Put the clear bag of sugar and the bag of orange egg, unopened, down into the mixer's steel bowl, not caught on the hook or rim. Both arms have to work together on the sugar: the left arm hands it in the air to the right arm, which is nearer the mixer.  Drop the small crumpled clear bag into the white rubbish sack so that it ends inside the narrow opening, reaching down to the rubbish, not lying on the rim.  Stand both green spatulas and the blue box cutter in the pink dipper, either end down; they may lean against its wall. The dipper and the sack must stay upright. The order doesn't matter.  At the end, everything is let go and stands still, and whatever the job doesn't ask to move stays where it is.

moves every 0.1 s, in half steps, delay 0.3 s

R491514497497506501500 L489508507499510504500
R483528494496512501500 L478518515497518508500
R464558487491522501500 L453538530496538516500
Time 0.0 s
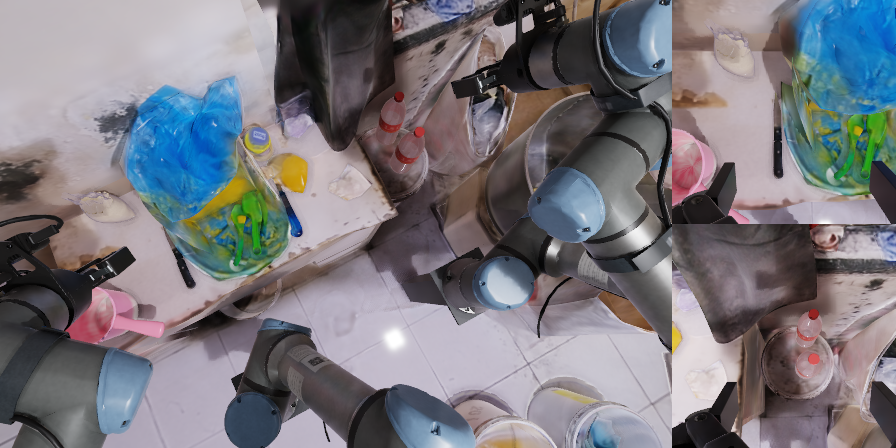C579 R560648346478587543590501544088 L398653262482589541589497546088

R455576484487530502500 L436552541495552520500
R438602478482538502500 L417568553493568525500
R433612478482542502500 L409574559492574529500
R428618476482544504500 L405578564493580531500
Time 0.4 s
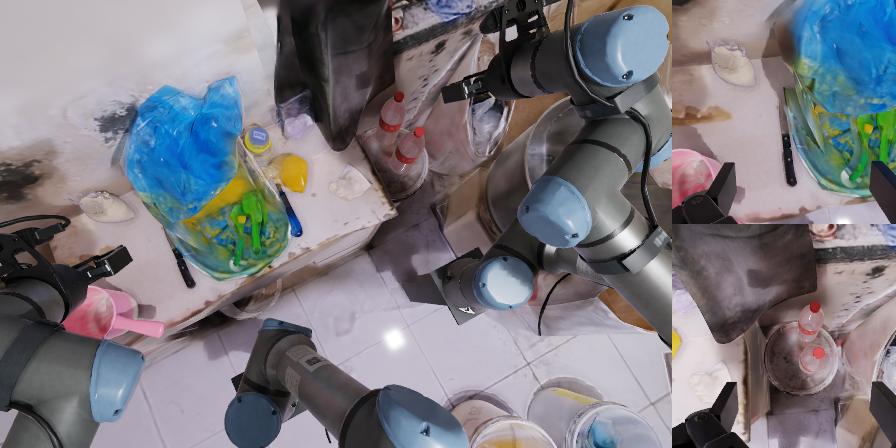C579 R555657344482589541594504533088 L391659266483589543596506527088

R428616476482546504500 L404578561493580531500
R427616474480546503500 L403578563492580529500
R427618474480546501500 L403576563491580531500
R428618474480546503500 L403576563493580531500
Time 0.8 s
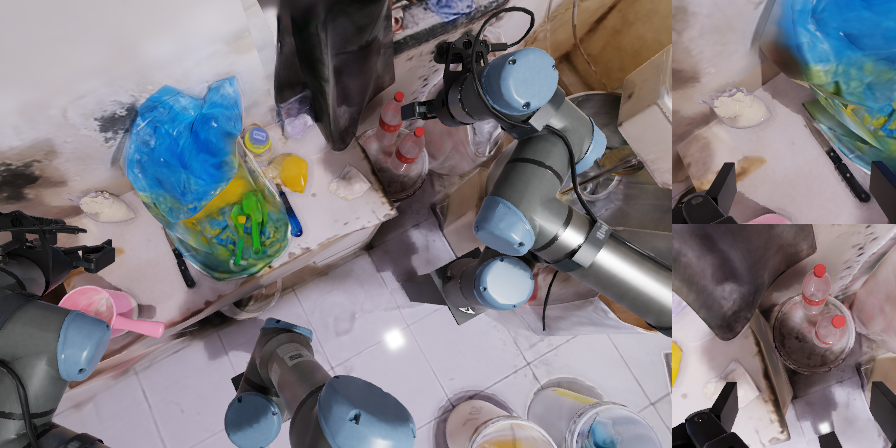C579 R544675340490593535599508509088 L376671276487588546596522484088

R428618474480546503500 L404576561493580531500
R429616473480544503500 L408578563493582531500
R427618472480544503500 L411582566492586533500
R428618474480546503500 L426580558493580531500
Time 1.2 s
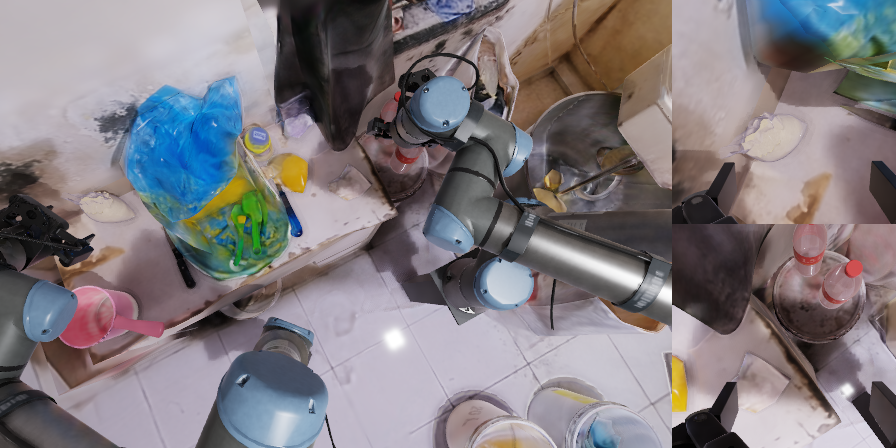C579 R529699335497597523596509474088 L356687288494589546565538435088

R428618474480548503500 L439576552492572529500
R435620475482544502500 L463554538494550521500
R439624474484540503500 L475538529497536514500
R454616479487530502500 L489516513500516506500
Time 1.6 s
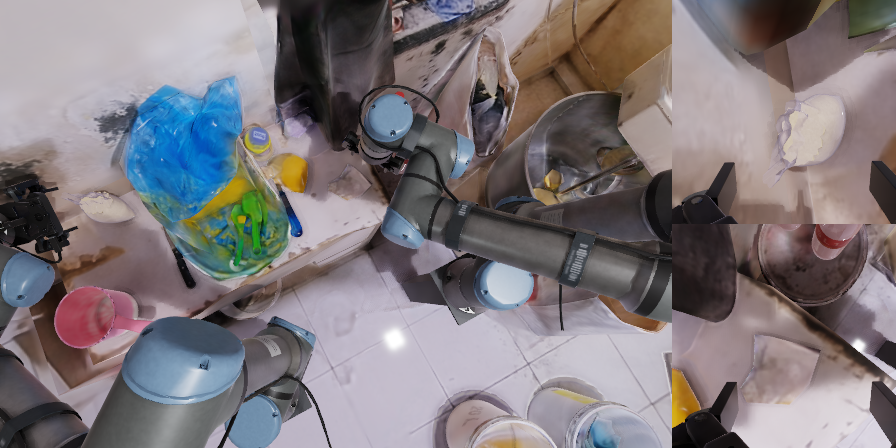C579 R518718331500599513586506450088 L343700298499590543522543412088

R466606483489524500500 L494506506499508502500
R481576489494514500500
R486552491496510501500
R493522495
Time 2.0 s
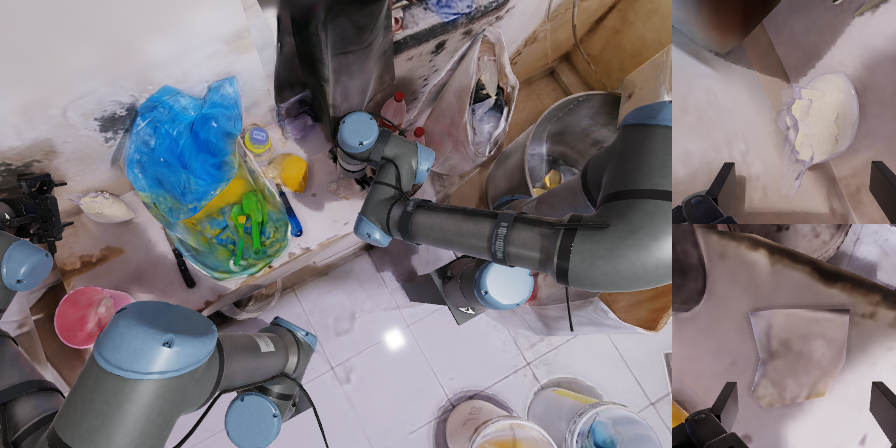C579 R508740327500600503572502430088 L339706302500591542500542409088

R497510497
hold
hold
hold
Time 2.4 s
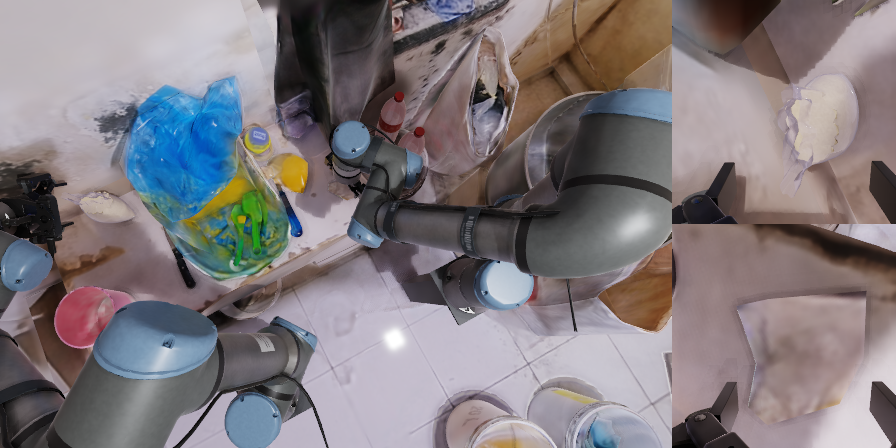C579 R505748325500600500568500426088 L339706302501591542500542409088

hold
R511508506 L503512503497498501500
R520514509500496500500 L506526506494498500500
R531524513 L511552510487496500500
R531526513500494500500 L512570513483496500500
R522526510 L509578510489498500500
R511524506 L505580504
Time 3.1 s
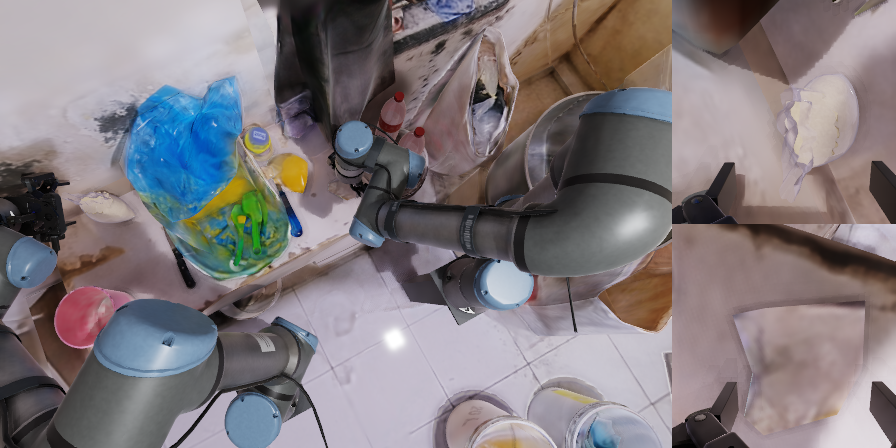C579 R508751327500600500569500428088 L339710303500592538500538408088

R502514501500500500479 L503570492492500499500
R502506501500500500479 L500560483481498500500
R502500501500500500479 L501538473467500499500
R502496501500500500488 L501522468460500499500
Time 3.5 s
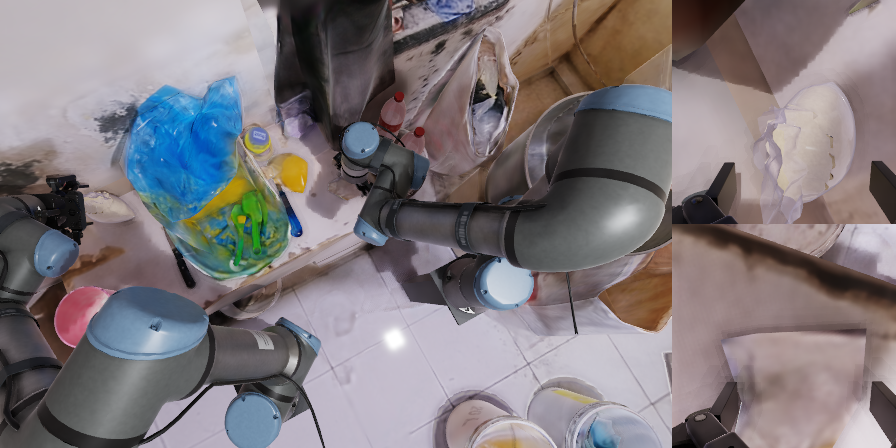C579 R511755328500600500570500429088 L340724304499594533501533406088

R501498503500500500491 L501510473464500500500
R502498501499500497491 L503510480475498499500
R502498501500500500492 L501506492489500500500
L501504496
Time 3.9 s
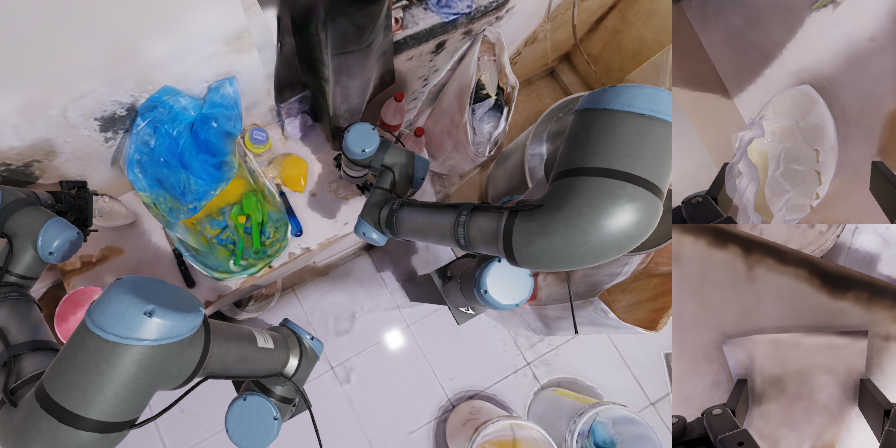C579 R511754328500600500570500429075 L341729299500599511501511401088

hold
hold
hold
R503486503 L500502494494500498500
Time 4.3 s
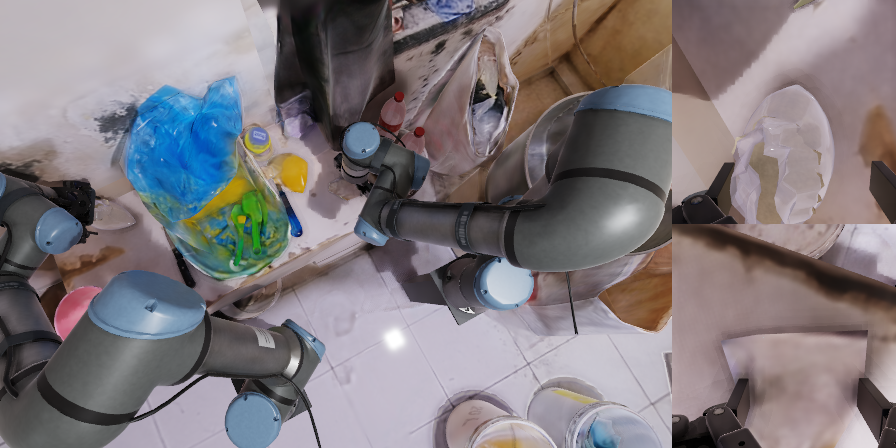C579 R511754328500600500570500429074 L341730298499600506501506400088

R507472505 L500504489488500498500
R525446513 L499506480475500499500
R542430519500498500490 L501510475468500501500
R582436533500486500490 L500508477470500500500
R608456543500476500490 L500506483479500499500
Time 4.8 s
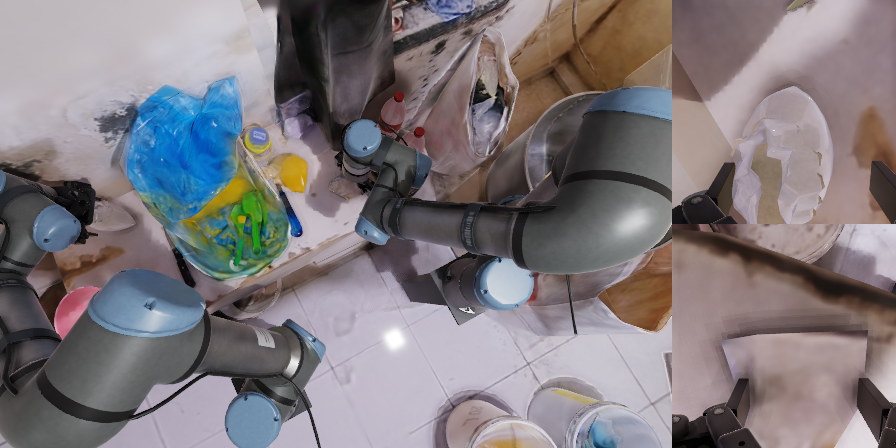C579 R512751328500600500570500429074 L341730297500600501501501400088

R631474549500472500490 L499502491489500500460
R631476549500474500490 L501502496496500501460
R630480551500474500490 L500500500500500500460
R629484555500474500490 L500500500500498500460
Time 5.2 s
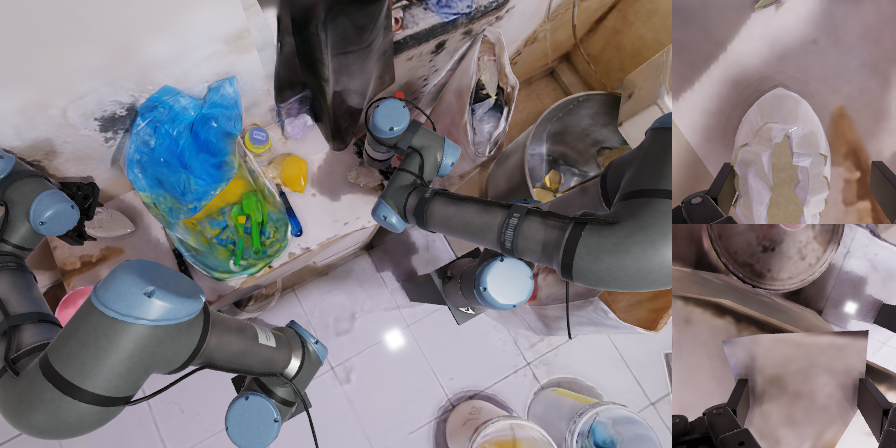C579 R530740336500600500578500438075 L341732293500599484501484401088

R629490561500476500490 L500500500500500500460
R625492566500476500490 L498500499500500500460
R622496574500480500490 L498500499500500500460
R619502577498482499490
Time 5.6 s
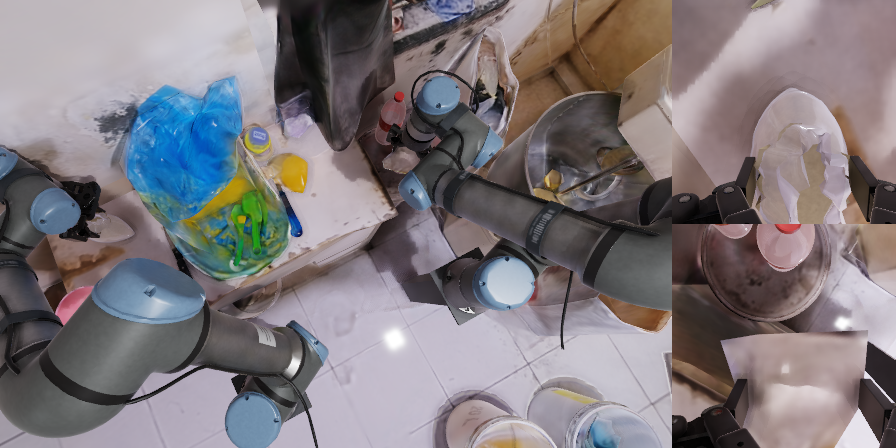C579 R554737346500600500587500451076 L341732293500599484502484401064

R615508582498486499490
R612510585500486500490
R610514590500486500490
R607516592500486500490
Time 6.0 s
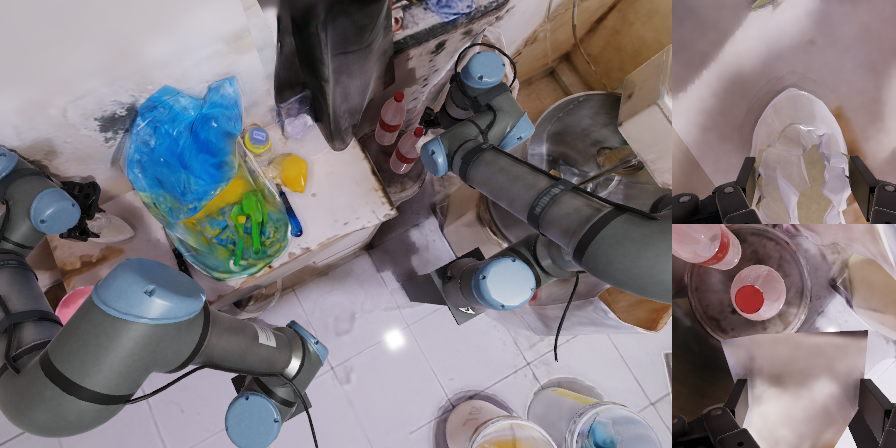C579 R573737358500600500592500461076 L341732293500599484502484401064

R607518593500488500490
R605520593500488500490
R604520595500488500490
R604520595500488500490
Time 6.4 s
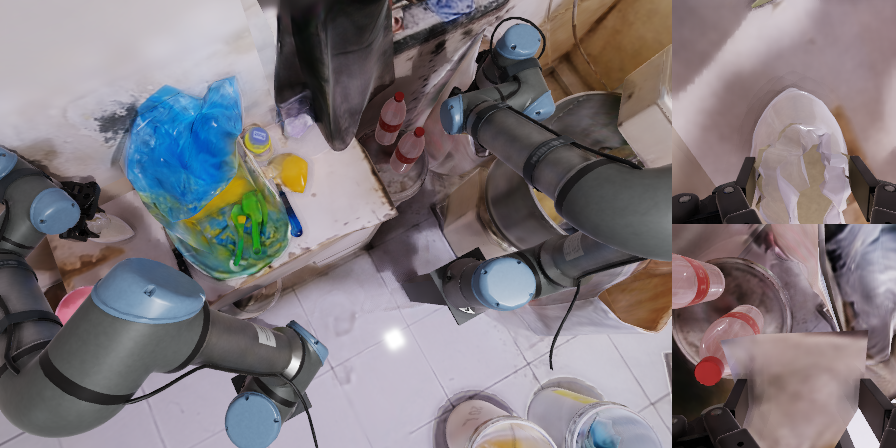C579 R596739377500600500595500470076 L341732293500599484502484401064

R597518586500490500490
R589518578500490500490
R563514556498492499490
R547510540
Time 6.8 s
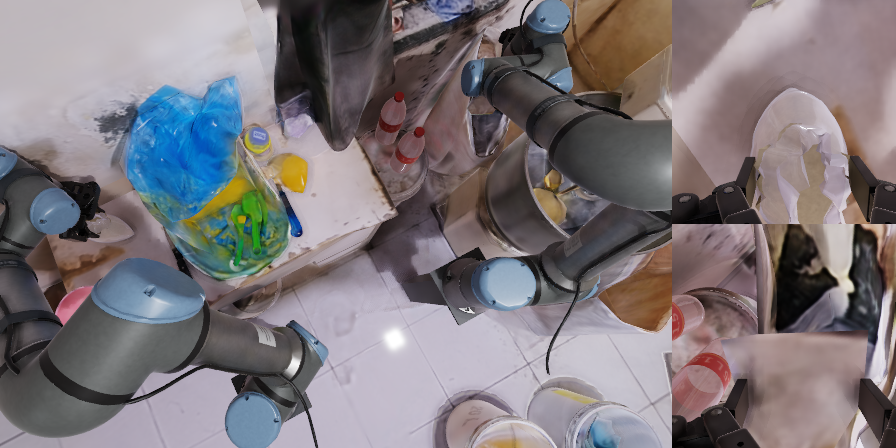C579 R615742394500600500597500477076 L341732293500599484502484401064

R521506518
R511504506
hold
hold
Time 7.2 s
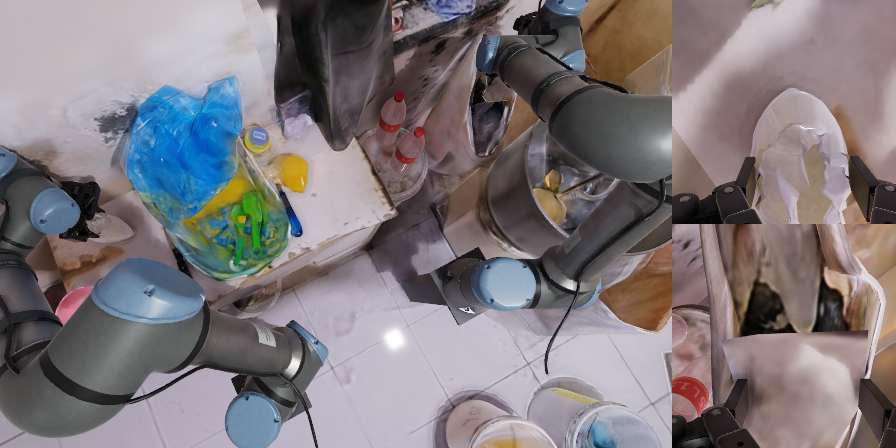C579 R625744403500600500598500481076 L341732293500599484502484401064

R501512503
R502522505500498500490
R507548509
R509562510
R508574507
R504572501
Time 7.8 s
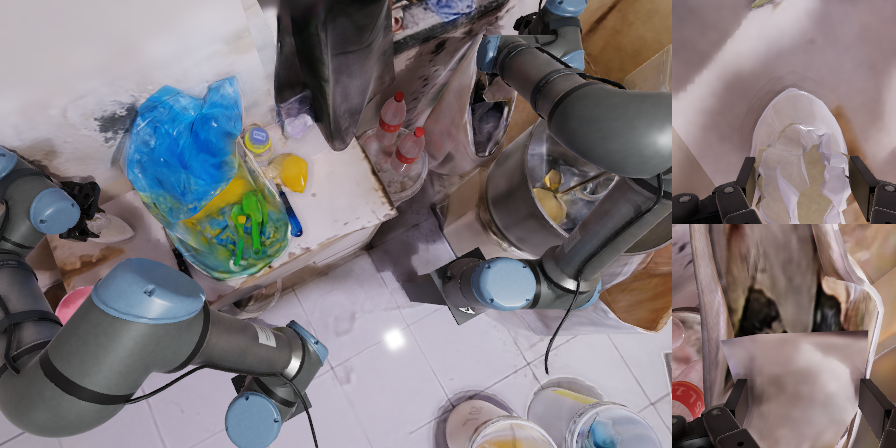C579 R625747403500600500598500481076 L341732293500599484502484401064

R503558499
R501544498
R500522500500500500514 L503484497
R501510498500500500513 L506468496
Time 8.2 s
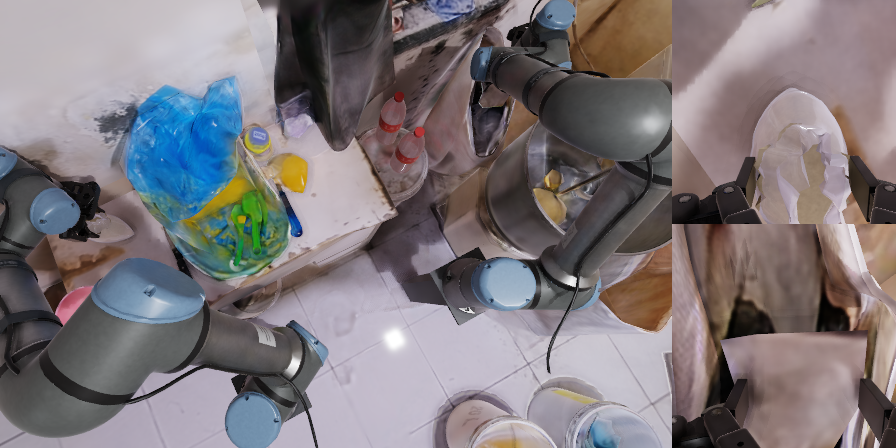C579 R626760405500600500598500481076 L341732293500599484502484401064

R501502498500500500513 L510428489
R501502498499500502507 L512400485
R499486497 L524374475
R498470495 L535366468
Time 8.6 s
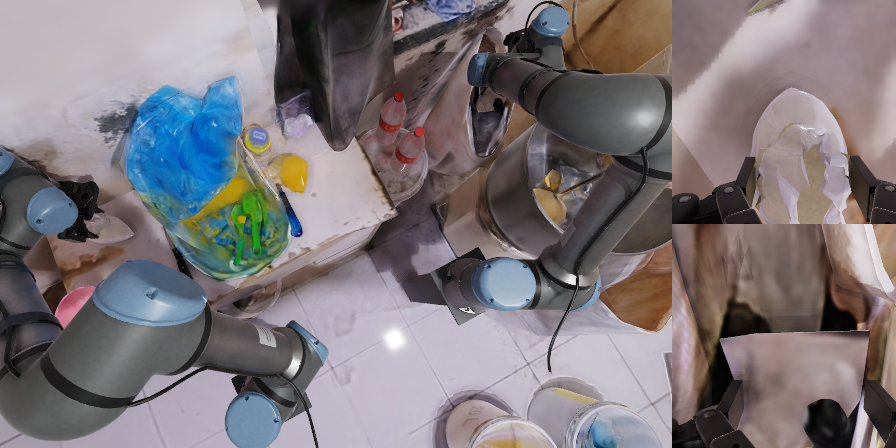C579 R626763405500600500598500481085 L342729292501599484502484401064

R494432492 L566382453502494494490
R493408489 L588400444504490489490
R472386471499504502500 L613426439504486482490
R454382456495508502500 L619436441504486484490
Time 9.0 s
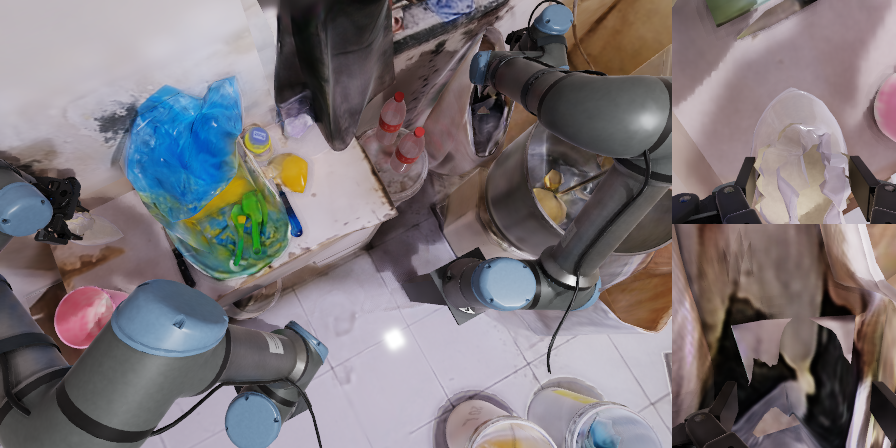C579 R626758404499600499598500481088 L348704286501599484502484401064

R424400434490516505500 L631452447504484482490
R410422425485522507500 L636460453506484483490
R396438416484524509500 L642474464506484483490
R397438414484524509500 L644484471504484482490
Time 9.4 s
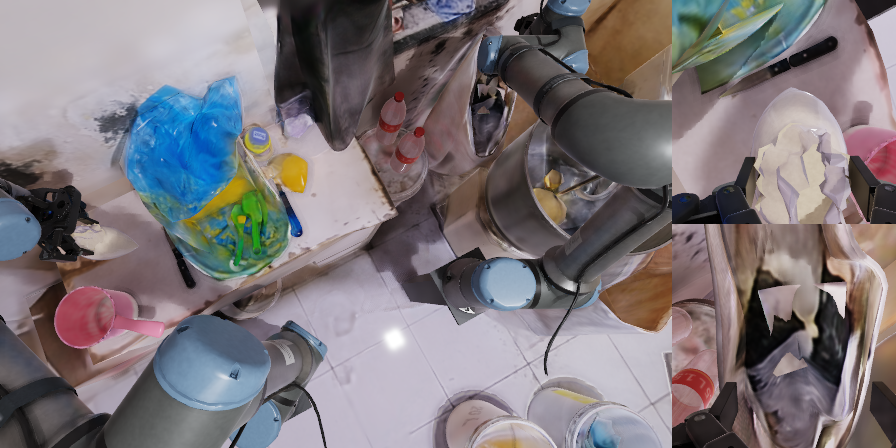C579 R619737396498600496597501477088 L370693275513598487510485402064

R395440414484524509500 L649496487504484482490
R397442414484526509500 L651504501504486482490
R395442414484526509500 L649514522505486485490
R397442414484524509500 L645518533505488485490
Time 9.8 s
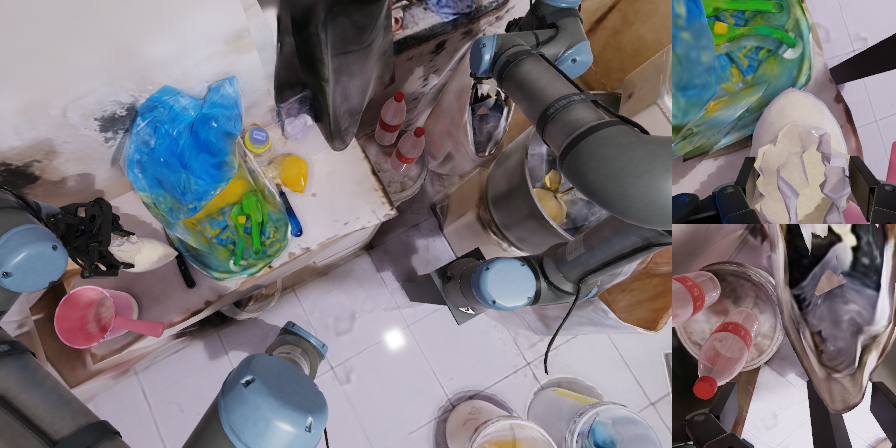C579 R602728383492599488593503463088 L393689270524597491518487402064

R395442414482524508500 L641524546505488487490
R395444414482524508500 L639528552503490486490
R391450414482526508500 L634532559502490488490
R390454416482526508500 L631532562504490489490
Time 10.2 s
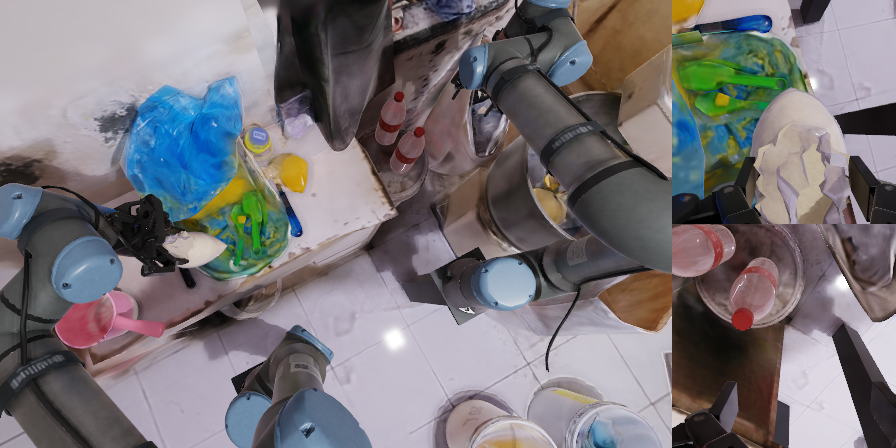C579 R584717367484596479586504448088 L419692274535594497525487404064

R386460415481526512500 L630534565503490491490
R384462416481526517500 L631536568503492491490
R381470417479524522500 L630538570501492490490
R378476420480522525500 L628538569502492488490
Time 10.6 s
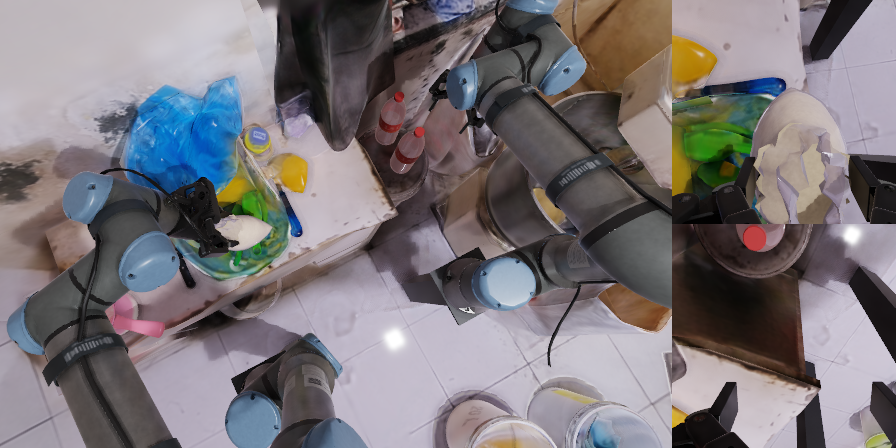C579 R561707350473592471574501433088 L446698286543590502532487406064

R375486421479520529500 L619534564502492488490
R375490423479520529500 L611530559503492491490
R375498423477520530500 L583522542502494494490
R374500425477520530500 L559518530501496496490
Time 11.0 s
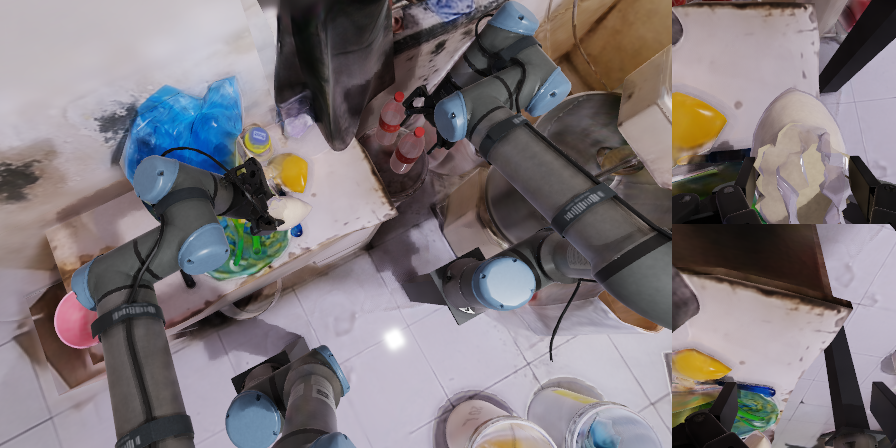C579 R539702335455582465563502423088 L469705299548587506536486408064

R383502430480520527500 L529508513
R393502438480518525500 L515504505
R423502453486512516500
R444502467489508513500
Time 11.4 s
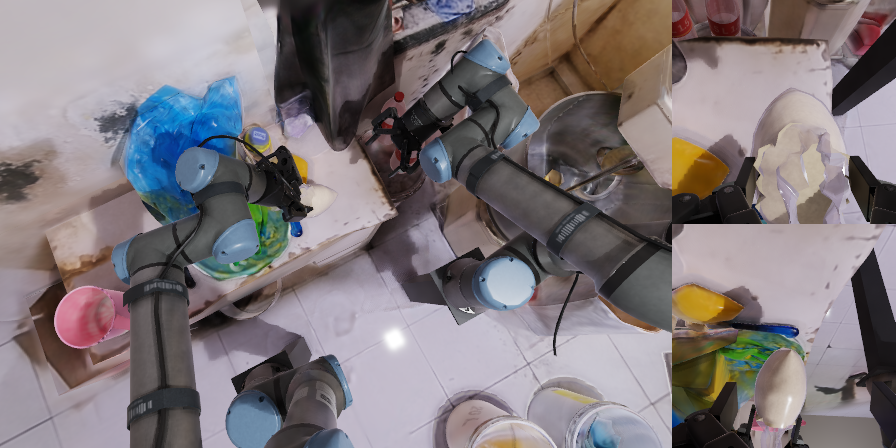C579 R516702322435566462552502415088 L481708306551586508538486409064

R476500485496504505500
R490502492
hold
hold
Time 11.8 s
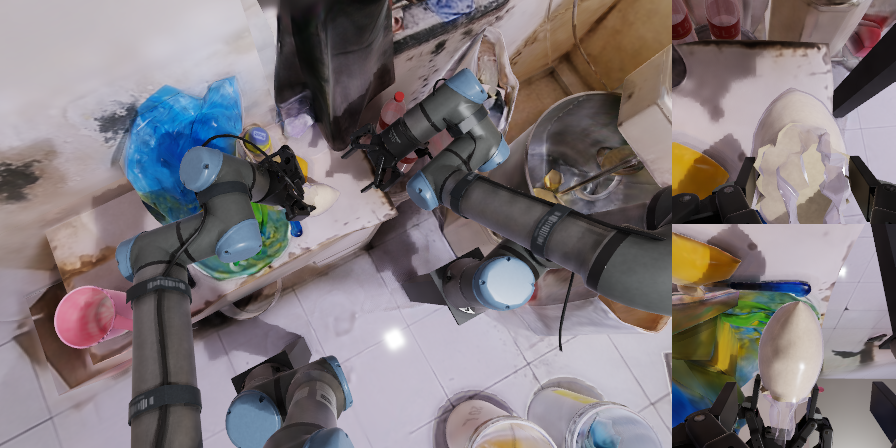C579 R504702315427557462546500411088 L482708306551586508538486409064

hold
R491508495
R481516493
R459534483
R442546477
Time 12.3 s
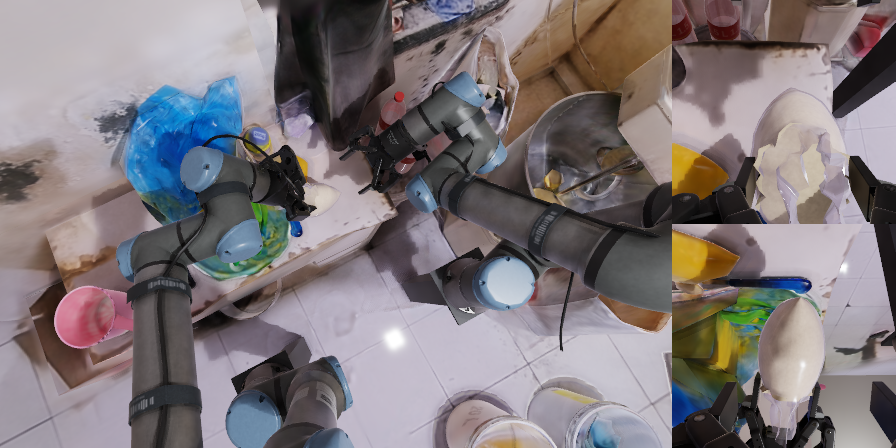C579 R504702315427557462546500411088 L482708305551586508538486409064

R432554469
R432554469
R442546471
R452540474
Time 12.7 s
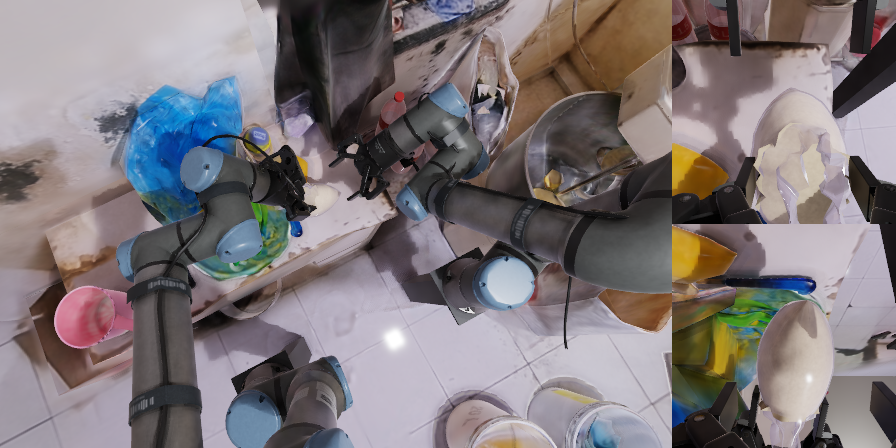C579 R496708312427557462546500411088 L482708305551586508538486409064

R466528482
R473524486
R487512493498502499460
R494506498500502500460
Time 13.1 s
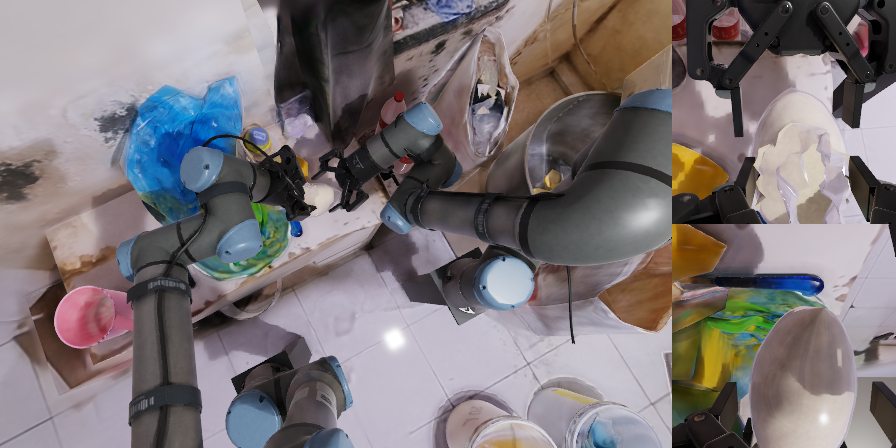C579 R485717306427557462546500411088 L482708305551586508538486409064

R500500500500500500460
R500500500500500500460
R500500500500500500460
R500500500500500500460
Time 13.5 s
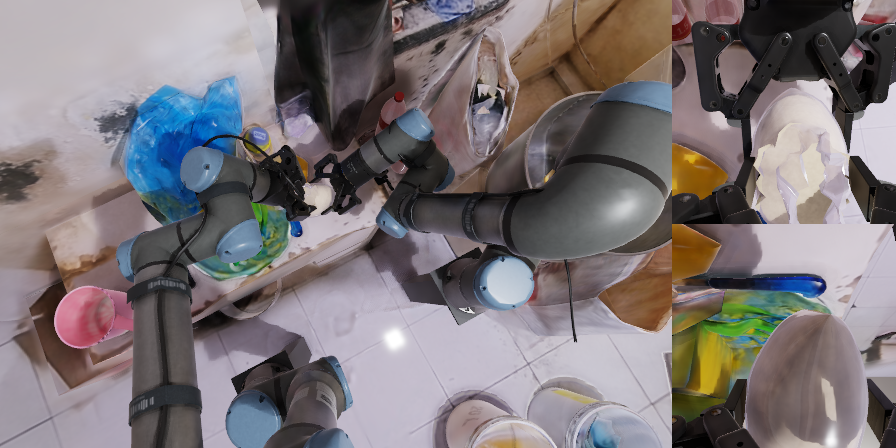C579 R484718306427557463545500411076 L482708305551586508538486409064

hold
hold
hold
hold
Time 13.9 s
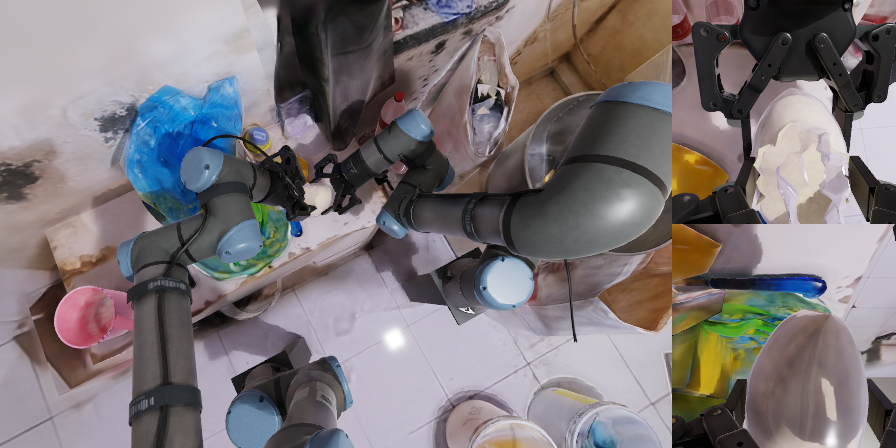C579 R484718306427558463546500411076 L482708305551586508538486409064

L500500500500500500525
L500500500500500500525
L500498500500500500525
L498500499500500500520
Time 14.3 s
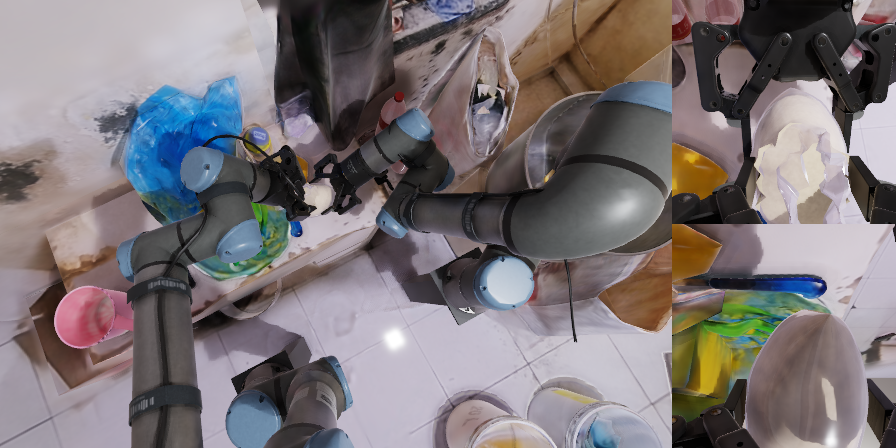C579 R484718306427558463546500411076 L482708305551586508538486409063

L492488499500500500507
L486478497
R513494507501502496490 L469450493
R526488511503504491490 L455432488
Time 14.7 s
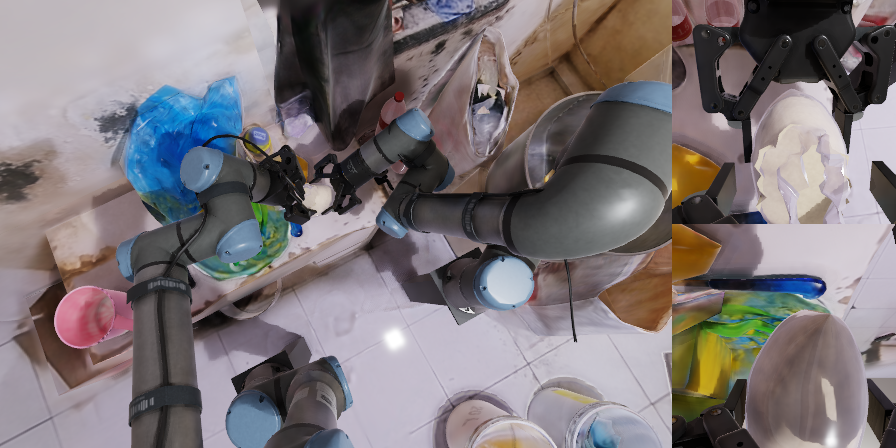C579 R484718305427558463546500411076 L482708305551586508538486409088

R556476527509508480490 L447444477499476502500
R578468536515510471490 L449470465501454504500
R608462549518514462490 L457506455499428508491
R619460553517518459490 L463520455499420508491
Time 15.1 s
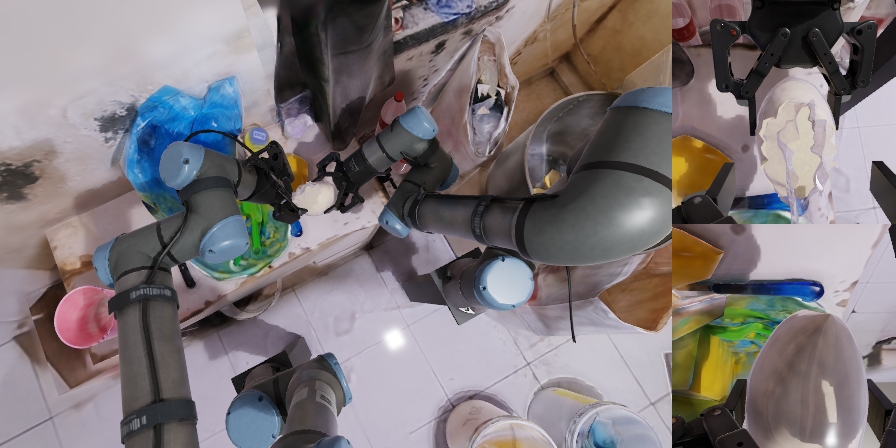C579 R488717307430562465544499410076 L475698304550586510541486410088

R631464555512532455490 L472540454499414508486
R631468555508546454490 L473544456501414509494
R635474555504554453490 L483558464499414508490
R636476553504554453490 L490566469499414508494
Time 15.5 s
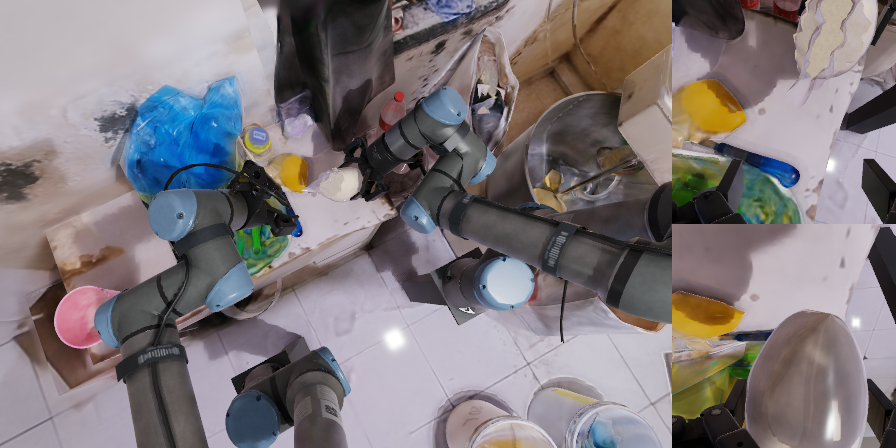C579 R506711315443579477535498406076 L468699296538588529575489434079

R637478549504550455490 L507590486499416508488
R639480545505550455490 L518608496500416511493
R641482540501550462490 L529614508499424508488
R641484533499550468490 L528602510500432506495
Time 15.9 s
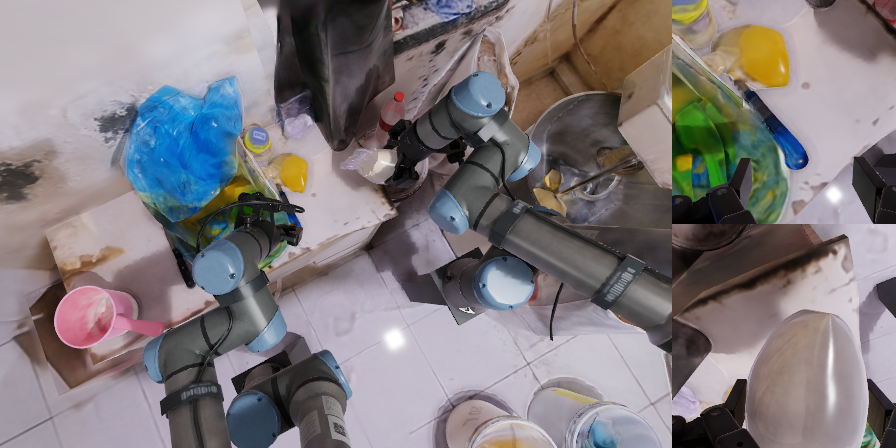C579 R534706326469595497498496400076 L465712290509589544599495490069

R644486526494550476490 L520574509499452504493
R643488521492550482490 L515554505499468504500
R644492518490550486490 L506524502499486502500
R645492516493550485490 L504512501
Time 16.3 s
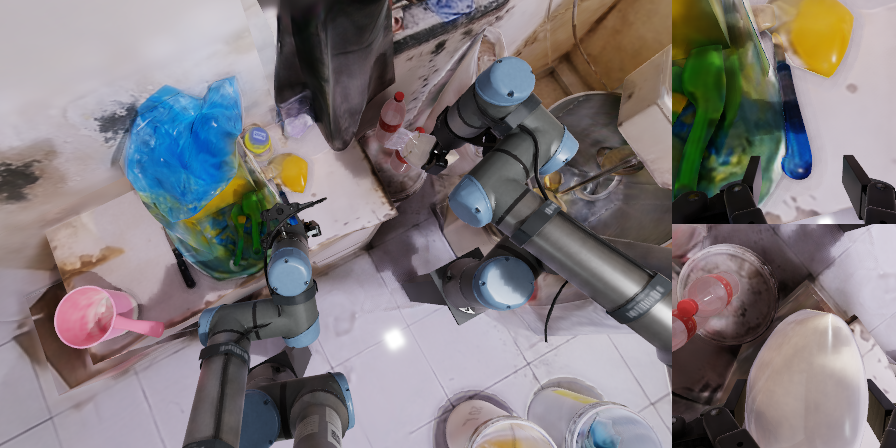C579 R559703332490600502467499406076 L470730292485589543594499534056

R646498508491550484490
R645498503491550484490
R644506494490546488490
R644508490491542490490
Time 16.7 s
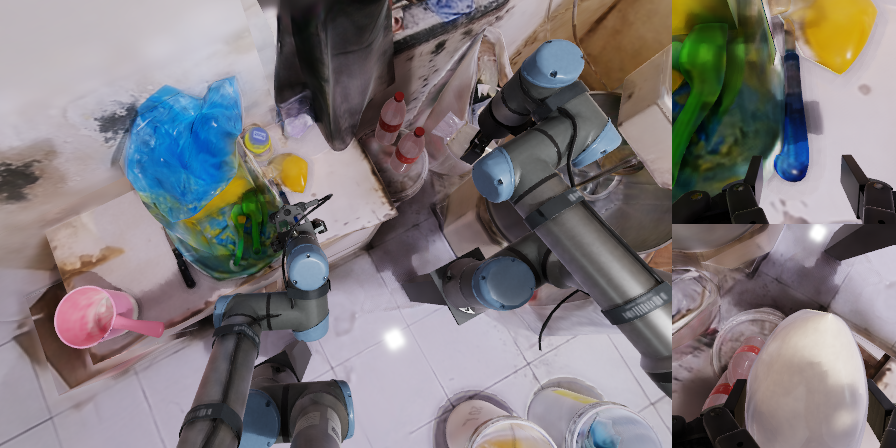C579 R586701335500600498439498421076 L471733292482589542592500539055

R642516477491534495490
R640518471492530497490
R638524460492526499490
R635530455490526499490
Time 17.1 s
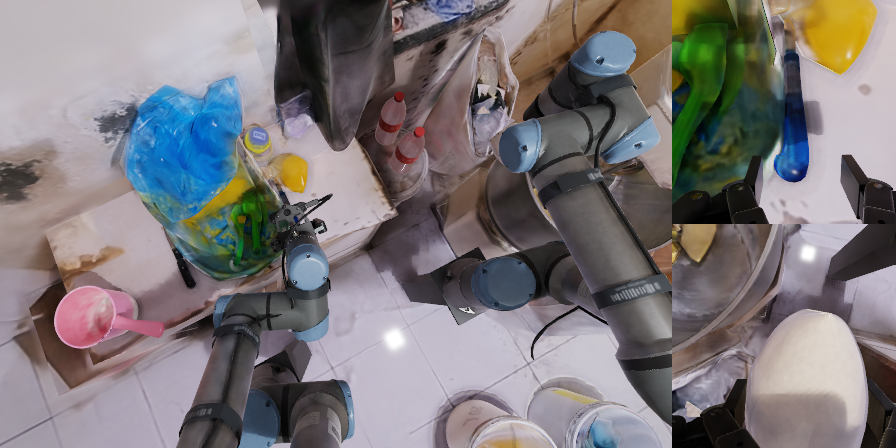C579 R612703333504600491419498441076 L471733292482589542592500539055

R622528456492524499490
R610526461492520499490
R580518473496514501490
R559512478496510501490
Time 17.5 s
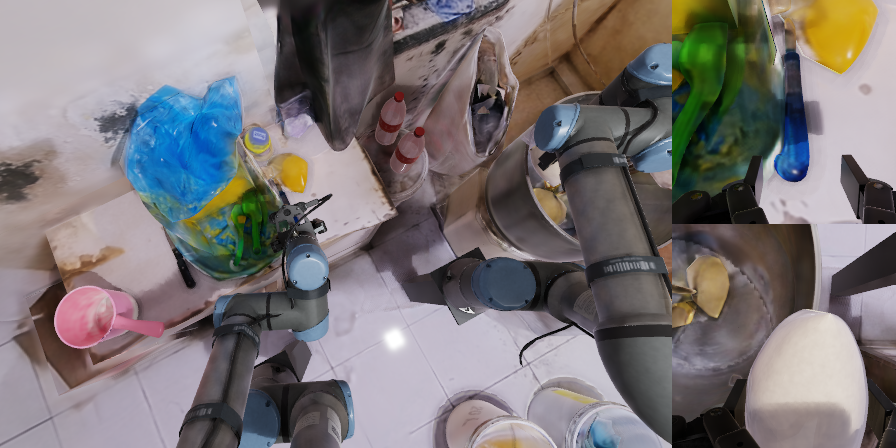C579 R633707326503599486412496453076 L471733292482589542592500539055

R525504490
R512502496
hold
hold
